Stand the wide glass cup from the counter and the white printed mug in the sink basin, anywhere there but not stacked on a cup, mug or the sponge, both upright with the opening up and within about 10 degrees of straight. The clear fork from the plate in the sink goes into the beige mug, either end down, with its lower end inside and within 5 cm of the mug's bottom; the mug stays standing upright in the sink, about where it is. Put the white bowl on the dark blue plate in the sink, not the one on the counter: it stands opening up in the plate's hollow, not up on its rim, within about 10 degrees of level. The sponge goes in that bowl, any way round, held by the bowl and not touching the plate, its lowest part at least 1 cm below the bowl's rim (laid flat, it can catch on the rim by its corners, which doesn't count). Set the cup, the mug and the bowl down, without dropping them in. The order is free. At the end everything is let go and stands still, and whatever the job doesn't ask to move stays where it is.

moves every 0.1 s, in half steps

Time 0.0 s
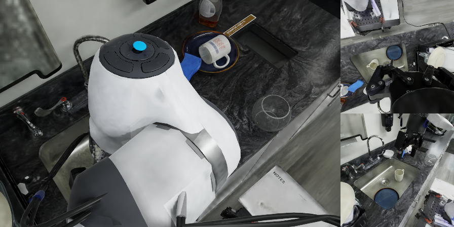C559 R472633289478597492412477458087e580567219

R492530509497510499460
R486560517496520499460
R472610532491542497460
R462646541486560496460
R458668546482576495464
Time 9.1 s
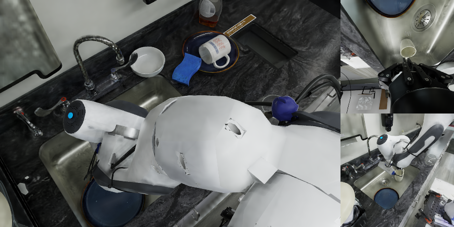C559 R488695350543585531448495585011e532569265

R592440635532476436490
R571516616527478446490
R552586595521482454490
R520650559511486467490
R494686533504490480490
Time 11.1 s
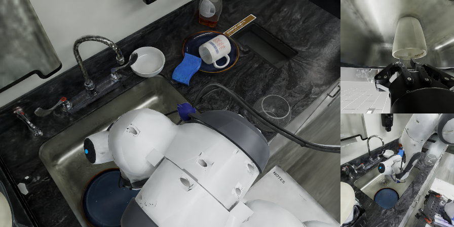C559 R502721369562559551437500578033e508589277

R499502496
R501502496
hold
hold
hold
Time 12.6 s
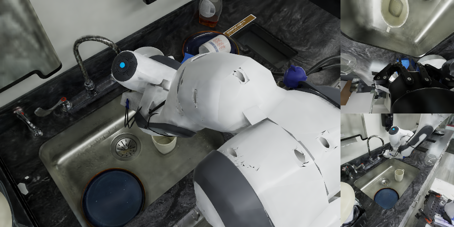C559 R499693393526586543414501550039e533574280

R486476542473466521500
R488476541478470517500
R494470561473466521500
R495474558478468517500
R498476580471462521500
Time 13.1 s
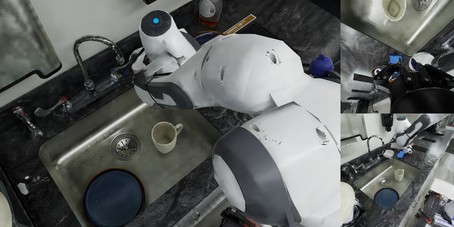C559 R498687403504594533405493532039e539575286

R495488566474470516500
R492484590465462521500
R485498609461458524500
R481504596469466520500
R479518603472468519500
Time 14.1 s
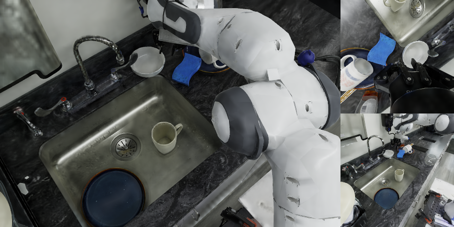C559 R497691429476597503403476502039e545601313

R482520503493496498500
R488502495493498498500
R491498490495500497500
R492502488495500497500
R495506489
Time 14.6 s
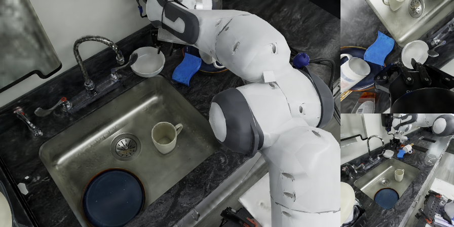C559 R495691430475597501403475501039e544605315

R496508493
R499506496
hold
hold
hold
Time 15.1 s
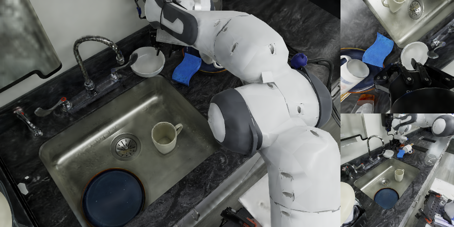C559 R494692429476597500403476501039e544605315

R504500501
R504500501
R504500501
R504500501
hold
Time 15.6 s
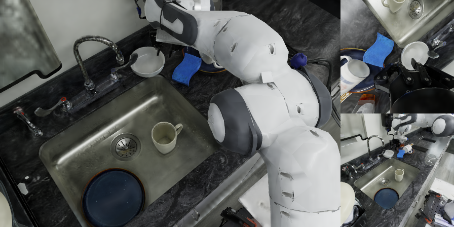C559 R495692429476597500403476502039e544605315

hold
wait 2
R505518503
R510536505
R504556507
R496572508
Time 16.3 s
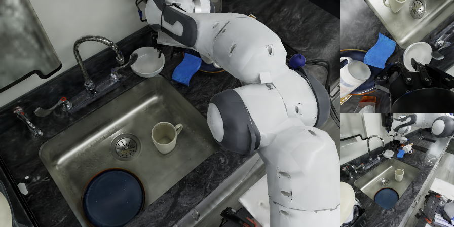C559 R496696429477597499403477503039e543607316

R488568508
R486560509
R488538510
R493520511
R495508512
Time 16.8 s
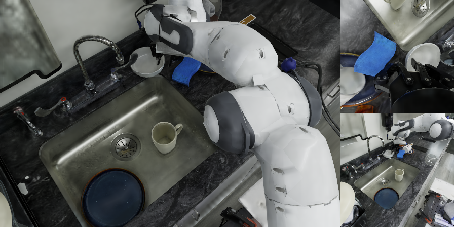C559 R495705428478597499403478503039e542611317

R497502511
R497502511
R499504509
R497504505
R499504503
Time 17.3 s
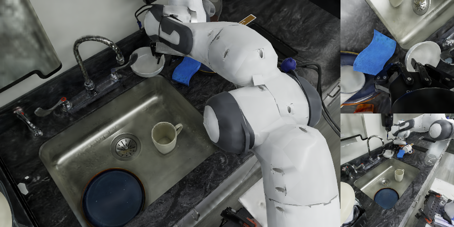C559 R494705430477597501403477503039e542611318

R498502501500498500460
R498498501498498501460
R498496501498498501463
R499496498498498501472
R501498496498500501482
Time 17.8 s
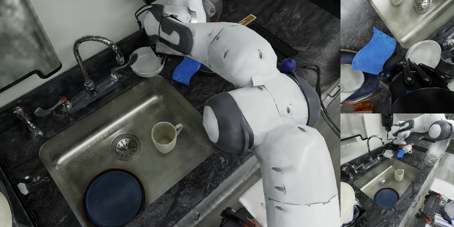C559 R494705431477597501403477502007e542611318

R500498494498500501491
R500498473497500499494
R500496452497500499494
R499496427497500497494
R500494404
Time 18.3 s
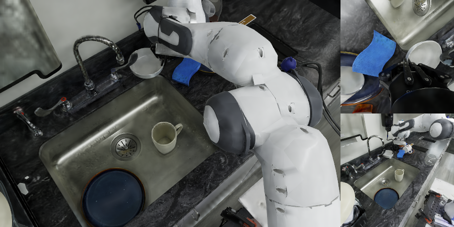C559 R494705428478597501403478501006e542608316

R501492389498500494494
R505490379498502494494
R507488374498502494494
R511488373500504494494
R514486374500506494494
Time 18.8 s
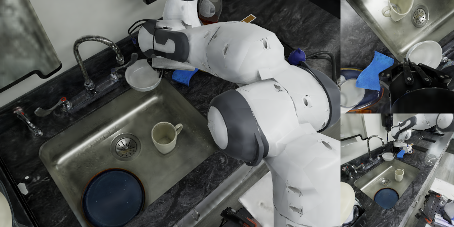C559 R492705413480598499402480499006e542596309

R516486374500506494494
R516486401500506494494
R516484430503506497494
R515480460506508498494
R515480474506508498494
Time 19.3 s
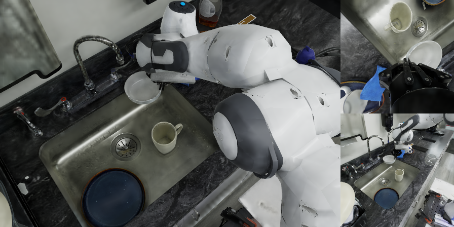C559 R492706401482598498402482499006e542588302

R513482481504508499494
R512482484504506499494
R510484484504506499494
R508492485
R506500486
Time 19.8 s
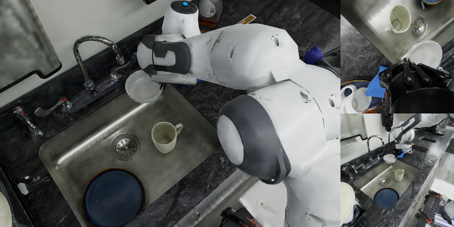C559 R494703399482598501402482502006e543585300

R503506491
R501506497
R499504503
R497502505
R496502508
R498502507
R498502507
R498502507
R498502507
R498502507
R497502505
R497502505
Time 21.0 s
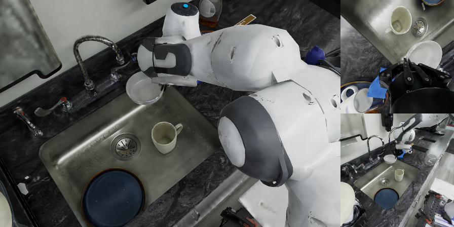C559 R494703398483599501401483502006e543584299

R497504503
R499504503
hold
hold
hold
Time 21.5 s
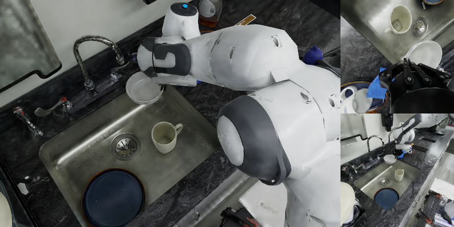C559 R494703399483599501402483502006e543584299

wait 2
R489500466498498501494
R479502431
R462508378498494501494
R450508331501492502494
R445504299501490504494
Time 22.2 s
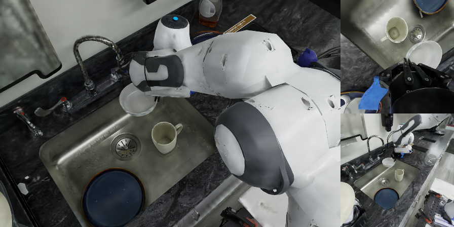C559 R487707386483599499401483498006e541581295

R448502284501490504494
R455502279501492504494
R462506282501492504494
R465512285501492504494
R469518290501492504494
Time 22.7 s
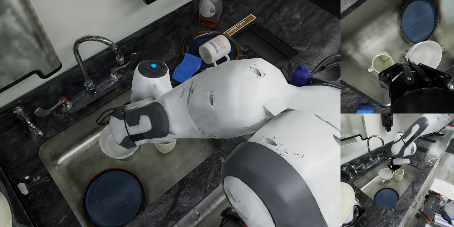C559 R473712349482598496402482491006e539573281

R469528296503492503494
R470538302504492505494
R478564333503494503494
R487588362503496503494
R502598418
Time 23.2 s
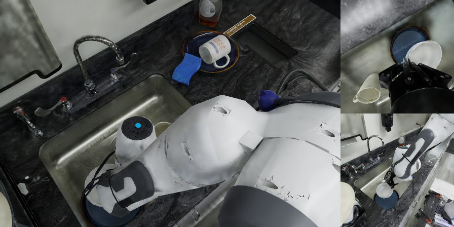C559 R465723317481598495403480484006e534572275

R509604460
R511590488
R510572499
R505544503
R502520508
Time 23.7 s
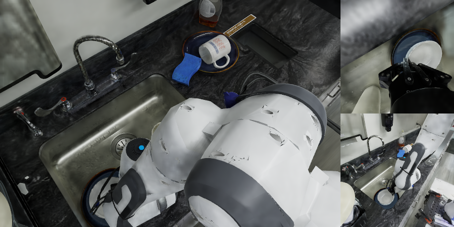C559 R465737312481598495403480486006e527579284

R504504507
R508502504
R511502503
R511502501
R511500501503498501524
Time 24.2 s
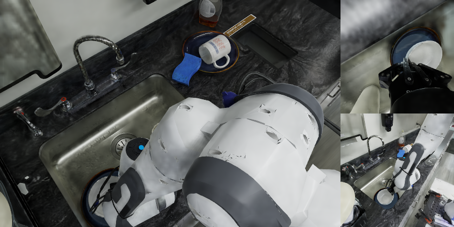C559 R465737313480598495403480485006e526580284

R511498501502498499524
R510498497502500499523
R509498495500500500514
R508498493500500500506
R508500493
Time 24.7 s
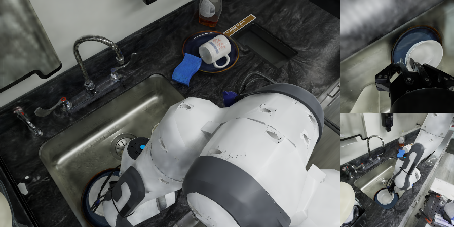C559 R465737314480598496403479485030e527580285

R508500491
R506498492
R502498493
R501496496
R499496498
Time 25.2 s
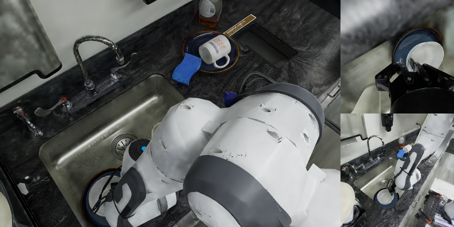C559 R466738313480598496403480485030e527580285

R499496498
R500496500
R500496500
R500496500
hold
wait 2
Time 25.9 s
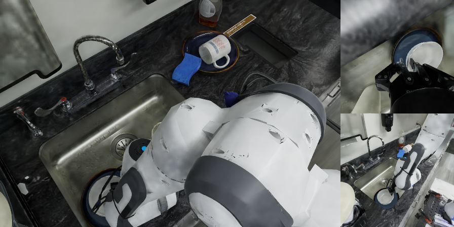C559 R466737313480598496403479485030e528579284

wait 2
R506470500
R513438502
R533406538499508496500
R553384571496514495500
R571382610496524493540
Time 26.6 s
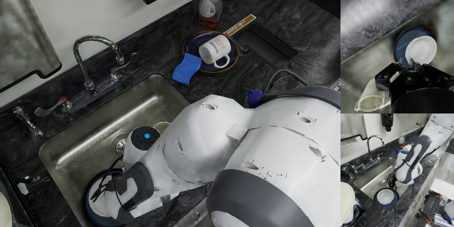C559 R469726320480598497403480488031e534573278

R580390632495532491540
R580404645495538489540
R574416651495542489540
R569426657494544487537
R568434659494546487529
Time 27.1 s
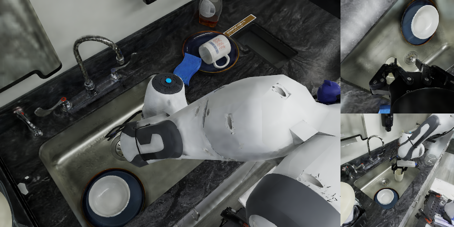C559 R484707347483599501402483512071e544567272

R570438665494548487520
R570442667493548485512
R570450673491550486500
R569460677491550484500
R571468683491548484500
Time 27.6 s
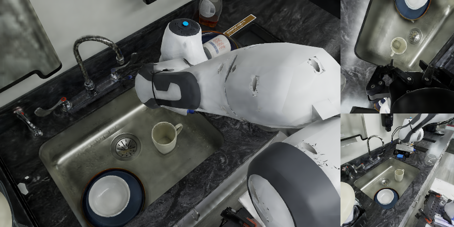C559 R498692375488599503410488541087e546569278

R572474687493548483500
R573482691493546483500
R577488694493544483500
R573504691493540483500
R573520689493536483500
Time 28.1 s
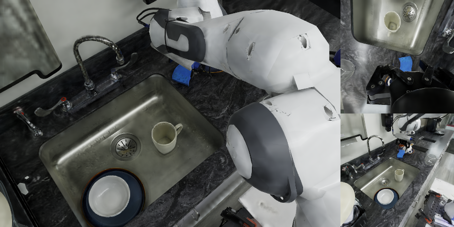C559 R511684406492600503423492563087e544579293

R554556647493526485500
R535588606496520487500
R516582566496512487500
R506560540495508489500
R504532528497506490500
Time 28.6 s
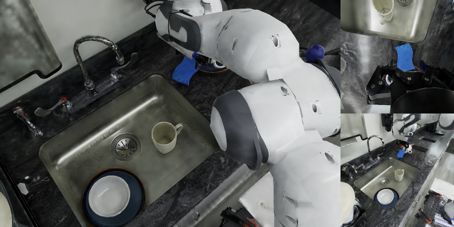C559 R516693420495600502428495569087e543592306

R506514521498506492500
R509510514498506492500
R510512512497506490500
R510514512498504492500
R507512510500502492500
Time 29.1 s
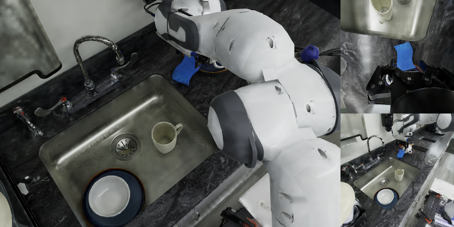C559 R517694422497600500430498571087e542594308

R504508507
R501502504
hold
R502494499
R501496497
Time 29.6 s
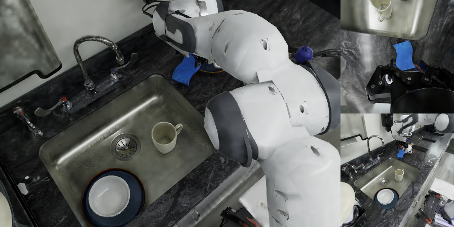C559 R517695423500600501430499571087e541596309

R501498497
R501500496
R501500496
R501500496
R501500496
R501500496
R501500496
R501500496
R501500496
R501498496
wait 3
R495520497
R491542499
R492566500
R488584508
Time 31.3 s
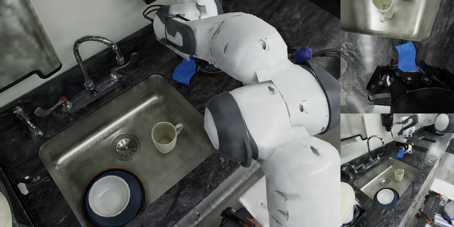C559 R518699420500600499430501571087e541596309

R488582514
R487576519
R487552519
R488530521
R487516519
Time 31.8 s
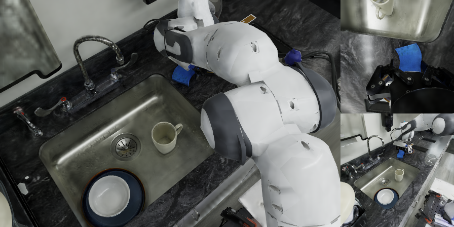C559 R518709420501600498430502571087e540600311

R487508519505502503500
R487508519505502503460
R487506519505502503460
R486506517503502503460
R490506514503502503460
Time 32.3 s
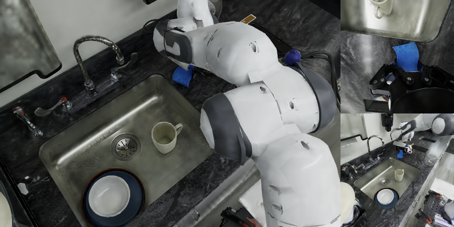C559 R517709421501600500430501571066e540600311

R491506513501502504460
R491508511501502504460
R493508511501502504460
R493508511501502502460
R492488509
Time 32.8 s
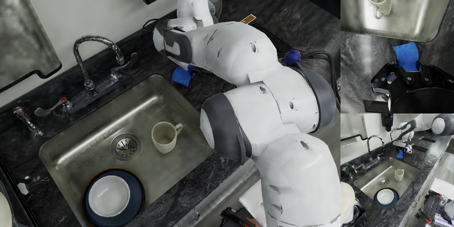C559 R517708421500600500430500571057e540600311

R492468507
R492444502
R492422496
R496434487
R499450482
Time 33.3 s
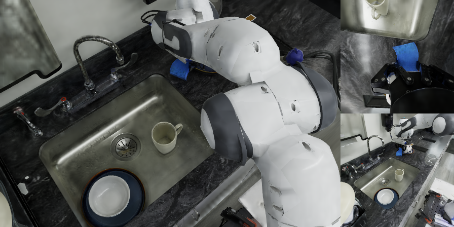C559 R515701424499600503430497571057e540599310

R502470479
R504482478
R506486479
R506486479
R505486484
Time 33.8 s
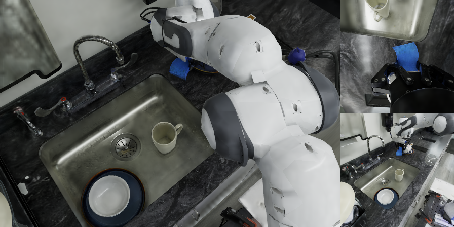C559 R514699423499600501430498572057e540598310

R505488488
R504492492
R505498494
R505502496
R506504498
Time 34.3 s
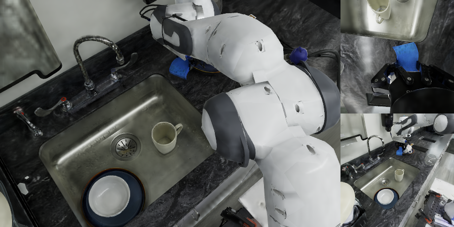C559 R514698422499600500430499572057e540597309

R506502498
hold
hold
hold
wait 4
R484504476
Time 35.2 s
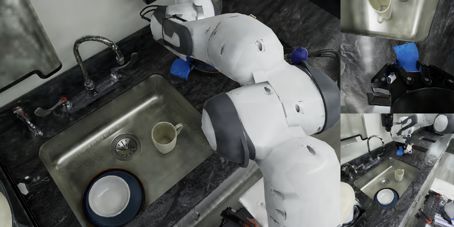C559 R515698421500600500430500572057e540597309

R468506449
R442508407503500503490
R423508373
R413508347502500506490
R410506331
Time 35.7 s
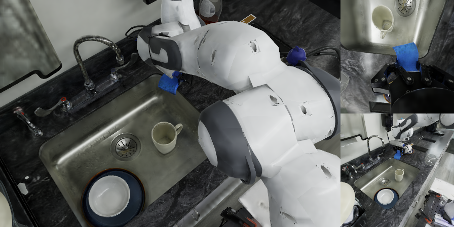C559 R502701404499600500430500571057e537587299

R413506328502500506490
R415508327502500506490
R416510329502500508490
R415510334504500507490
R416512337504500507490
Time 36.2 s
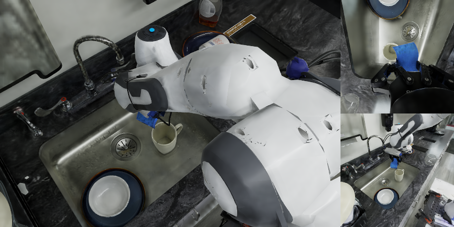C559 R485704372496600499430498571057e535576284

R416512342504500507490
R414514344502500508490
R414516349502500508490
R412520351504502507490
R411524354504502507490
